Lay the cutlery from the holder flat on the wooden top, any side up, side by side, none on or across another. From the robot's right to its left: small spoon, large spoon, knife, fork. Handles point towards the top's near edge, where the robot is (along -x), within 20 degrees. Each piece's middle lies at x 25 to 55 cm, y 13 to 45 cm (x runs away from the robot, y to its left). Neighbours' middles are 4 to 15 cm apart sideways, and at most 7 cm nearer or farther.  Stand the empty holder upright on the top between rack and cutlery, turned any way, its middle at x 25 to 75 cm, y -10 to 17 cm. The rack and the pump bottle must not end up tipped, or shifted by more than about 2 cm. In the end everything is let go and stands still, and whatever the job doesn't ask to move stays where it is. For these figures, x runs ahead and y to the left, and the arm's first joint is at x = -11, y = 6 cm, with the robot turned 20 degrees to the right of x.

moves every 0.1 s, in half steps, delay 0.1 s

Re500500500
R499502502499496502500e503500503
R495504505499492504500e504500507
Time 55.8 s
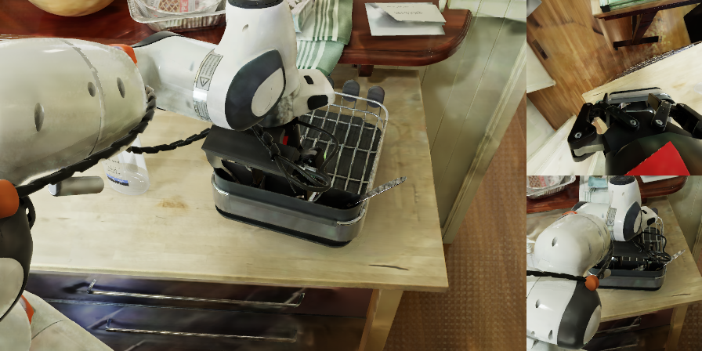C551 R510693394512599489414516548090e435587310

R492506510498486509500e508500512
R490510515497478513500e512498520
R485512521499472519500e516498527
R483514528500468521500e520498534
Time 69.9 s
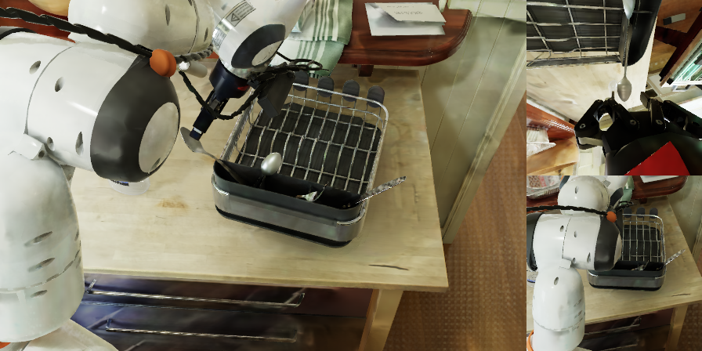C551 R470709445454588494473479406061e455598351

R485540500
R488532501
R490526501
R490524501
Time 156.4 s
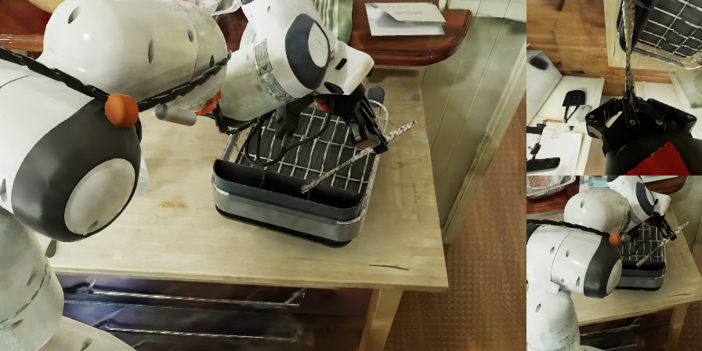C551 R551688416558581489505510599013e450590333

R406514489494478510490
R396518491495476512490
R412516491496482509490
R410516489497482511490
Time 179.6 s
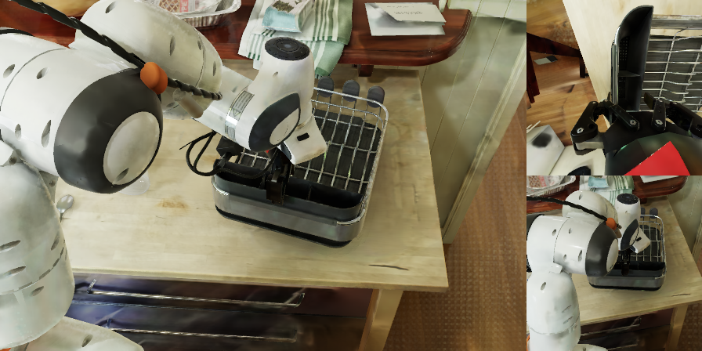C551 R511730424500600500530500595076e452595347

R501502498498500501460
R502502499498500501460
R502502499498500501460
R502502499498500501460
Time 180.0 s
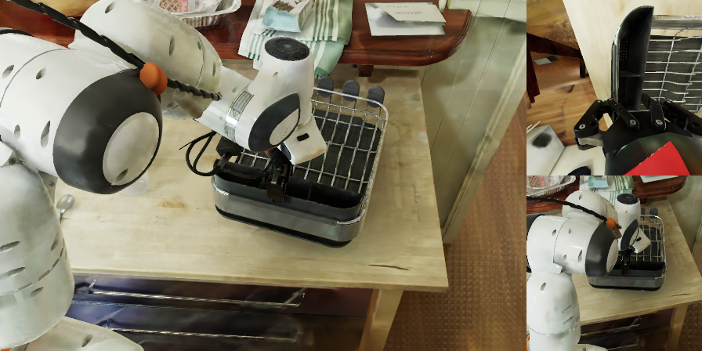C551 R511730424500600500530500595053e452595346

R502502499498500501460
R499502498498500501460
R499502498498500501460
R499502498498500501460
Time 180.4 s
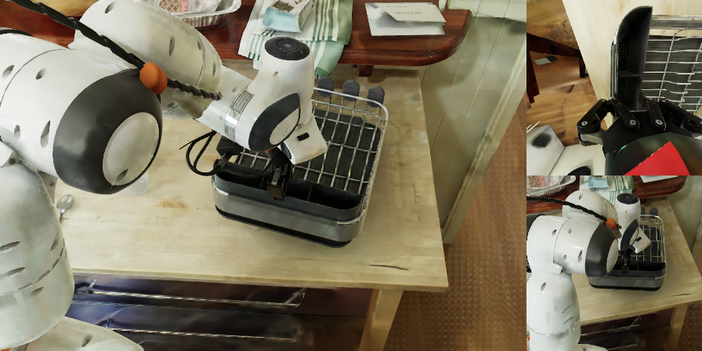C551 R511729424500600501530499595050e452595346

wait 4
R500486500
R501468504
R502438508
R506410513
R507376517
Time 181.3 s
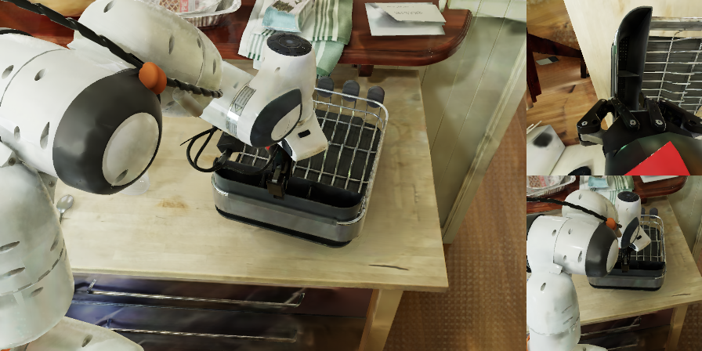C551 R511727424499600499530501595050e452595345

R510350522
R511336524503502495490
R509332525502504493490
R509376516502504493490
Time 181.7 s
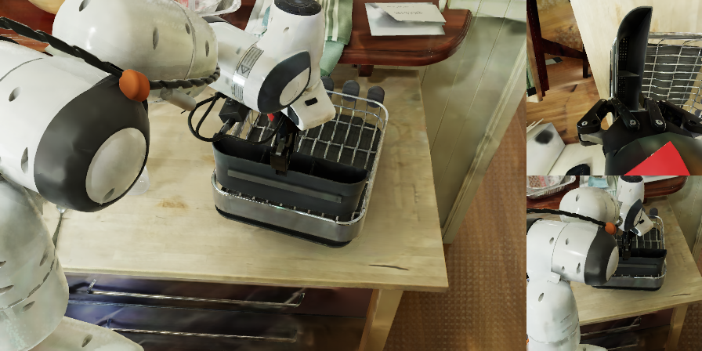C551 R512710427497600499528502596050e451592340

R507422511500504494490
R506462507500504494490
R507484504498504492490
R508488506498506492490
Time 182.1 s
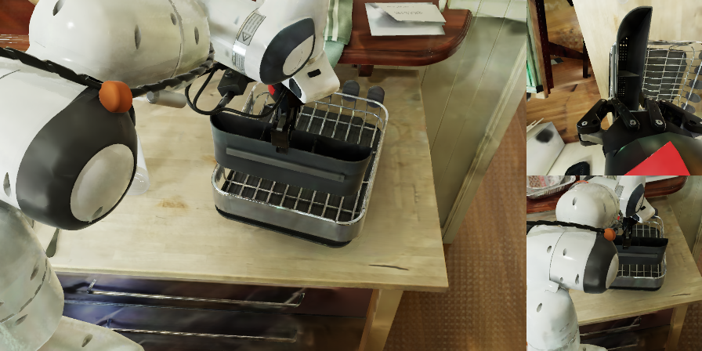C551 R512699428497600500528501596050e449591335

R508488506500506492490
R507488509500504494490
R507488509
R506490507
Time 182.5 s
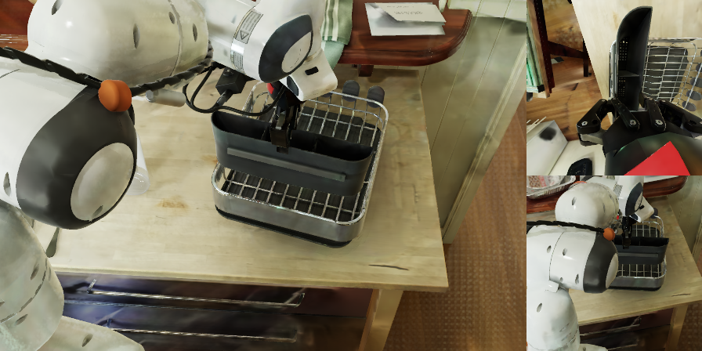C551 R512698428499600499530501595050e449591335

R505494503
hold
hold
hold
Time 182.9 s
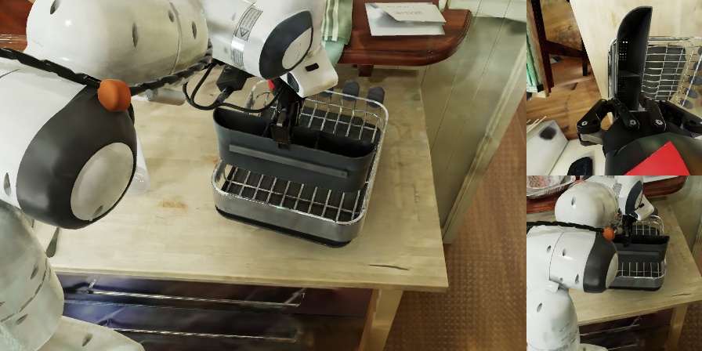C551 R513697429500600500530500595050e449591335

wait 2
R482500519500484500490
R467500538500468500490
R453500556500452500490
R448502568500444500490
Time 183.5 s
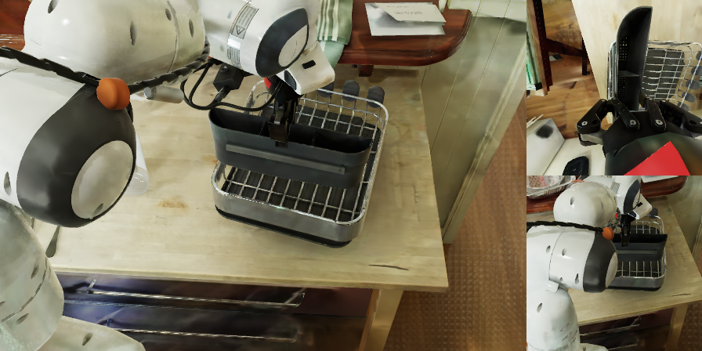C551 R510697431500600500524500597050e448591335

R449506572500440500490
R452508573498440501490
R454510573499440502490
R454510575499440502490
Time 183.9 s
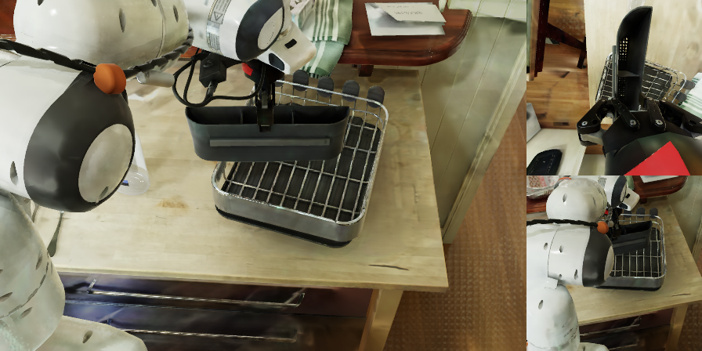C551 R501696441502600501493499600050e447592339

R454510575497440503490
R452510575497440505490
R450510574497440505490
R448510574497440505490
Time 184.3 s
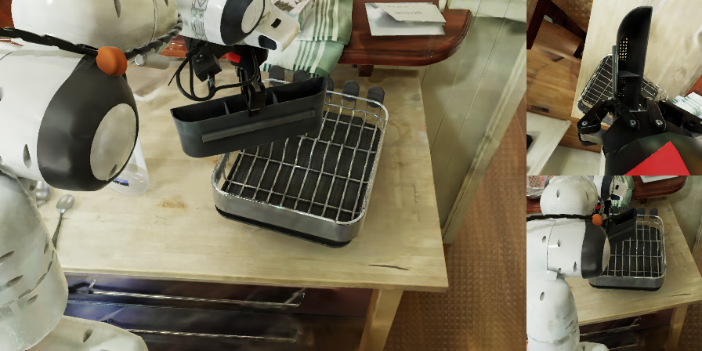C551 R494696450503600501469500595050e447593344

R446510575495440505490
R444508576495440505490
R444508576496440507490
R446510575496440507490
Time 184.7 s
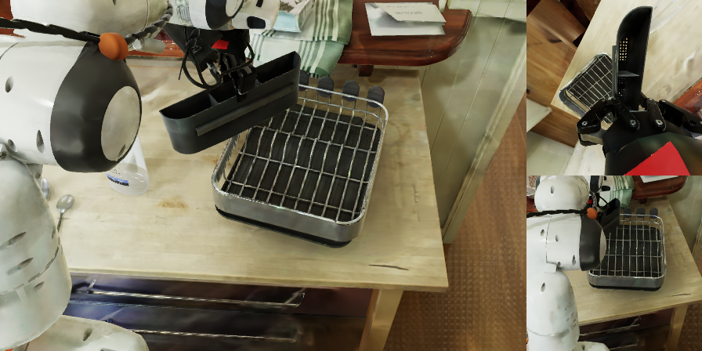C551 R486696459503600501444501583050e446596350

R446510577496440507490
R446510577496442507490
R445512577498442507490
R445512577498440507490
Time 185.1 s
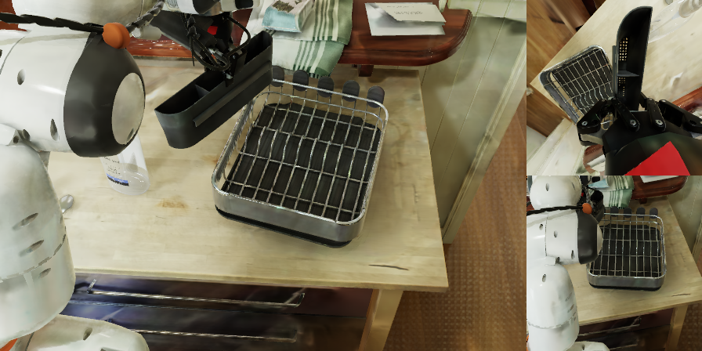C551 R479696469503600501423502564050e445599356

R445518577498440507490
R446524577495440505490
R450536574495440505490
R454544573495440505490
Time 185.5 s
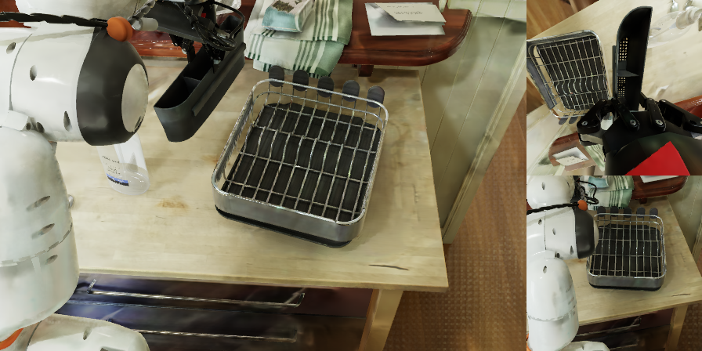C551 R469698479502600501407502537050e445604363

R460564567497454505490
R466580559497468503490
R473588553497480503490
R482598547499486502490
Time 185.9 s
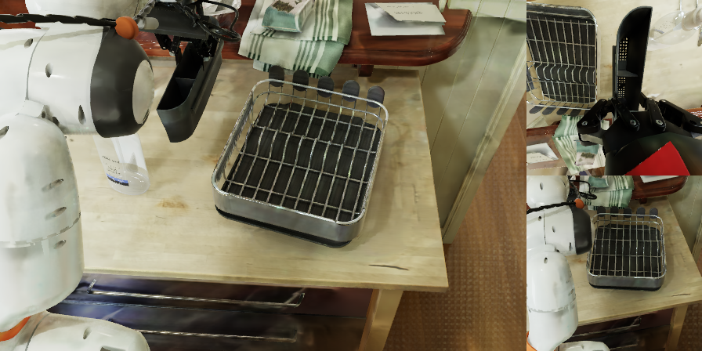C551 R463705485501600500402501522050e444609370

R490602540501490502490
R497608534502492501490
R501580527502492501490
R502582522503494503490
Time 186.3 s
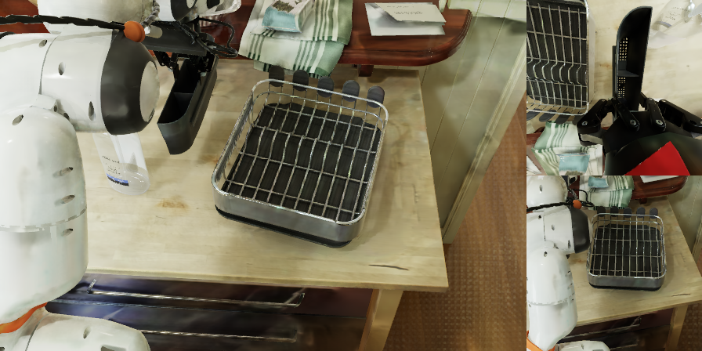C551 R461718488501600498402501519050e444615376

R501580520505494503490
R501582518505494503490
R502566514503494503490
R501562510503494503490
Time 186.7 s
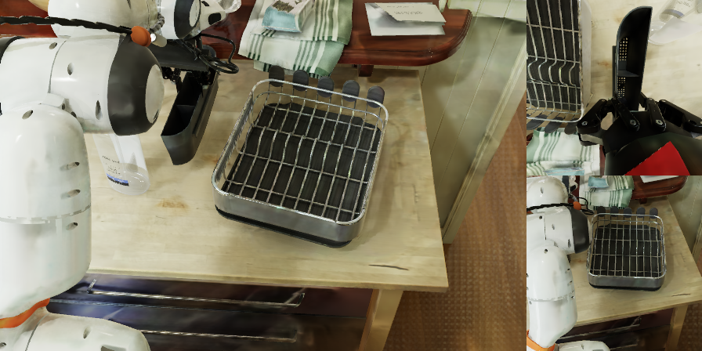C551 R461729490501600498402502519050e444619379

R501554510503494503490
R501550510503494503490
R501548510503496503490
R501544510505496503490
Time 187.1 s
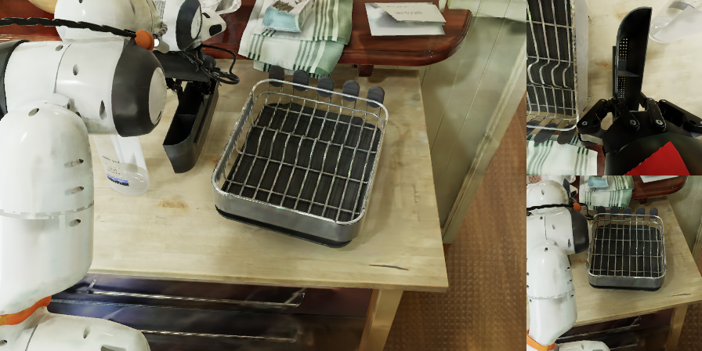C551 R461735490501600498402502518050e445622381

R501540512505496503490
R501536512505496503490
R501534512505496503490
R501534512505496503490
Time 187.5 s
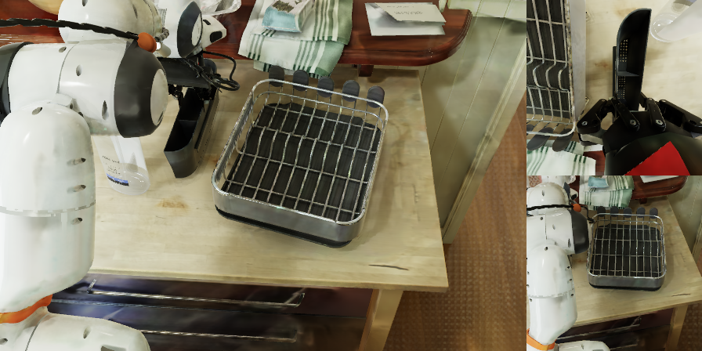C551 R461739489501600497402502518050e445624382

R501532512505496503490
R501528512505496503490
R500522508503496503490
R502516508503496503490
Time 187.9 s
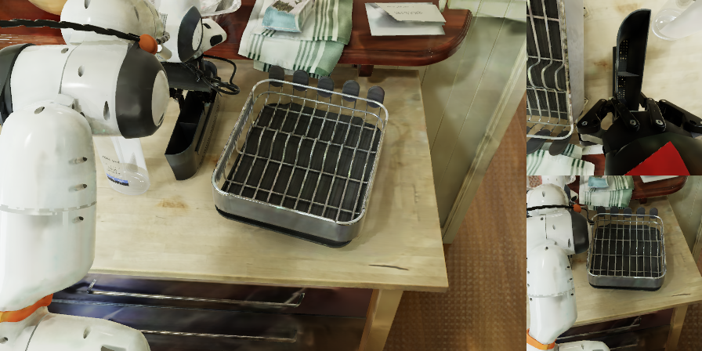C551 R461741490501600498402502518050e445625383

R502514508503496503490
R500514508503496503490
R500514508503496503490
R502512508
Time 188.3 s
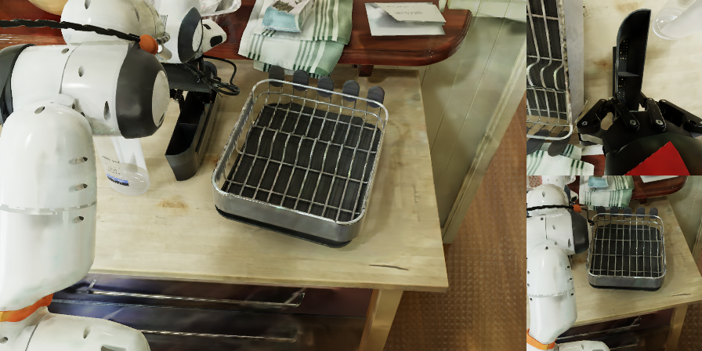C551 R461742490501600499402502517050e445625383

R502510506
R501508504
R499506504
R499504502
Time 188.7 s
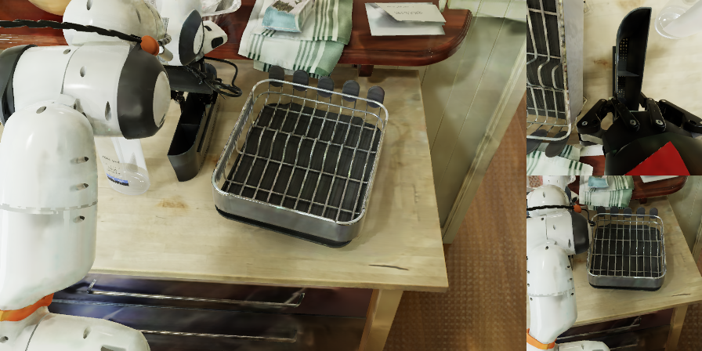C551 R462743491501600499401501516050e445625384

hold
R496500501
R496500501
R496500501
R496500501
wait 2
R498500499500500500522
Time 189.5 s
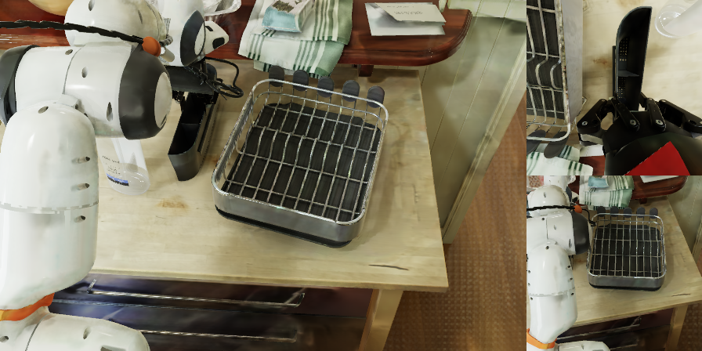C551 R462743491500600500401500516050e445626384

R498500499500500500522
R499500498500500500522
R499500498500500500515
R501500498500500500505
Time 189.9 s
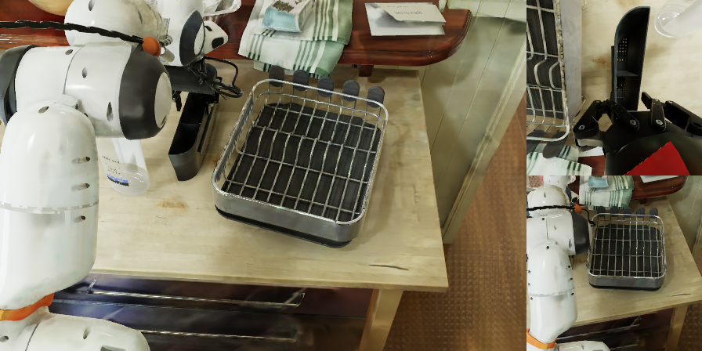C551 R461743491500600500401500516069e445626384

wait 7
R499478498
R499458498
R499420498
R499386496
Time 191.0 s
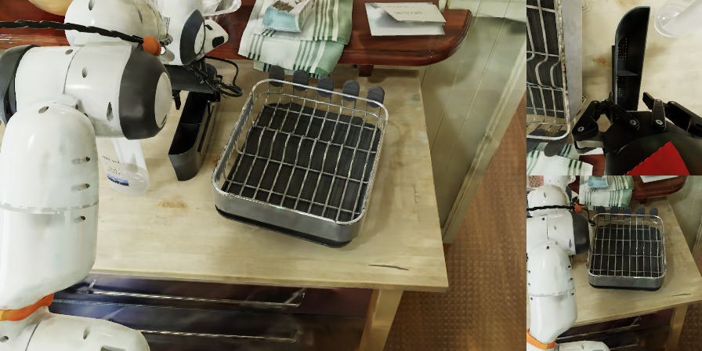C551 R462741492500600501401500516072e445624383

R499362490
R498348484
R497386480494500500500
R499430480494500500500
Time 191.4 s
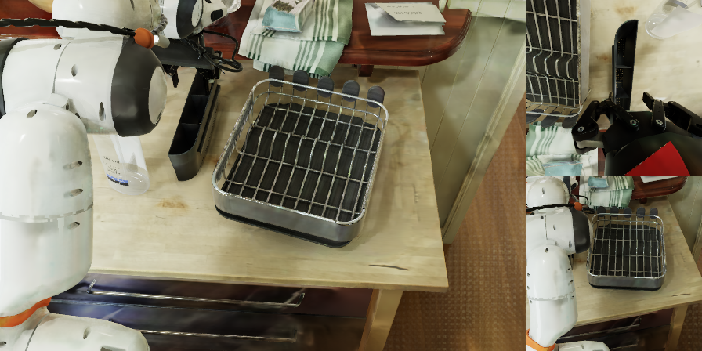C551 R462722493500600503401499516072e445619379

R499472480494500500500
R497498482492500500500
R499504482492500500500
R500502484494500500500
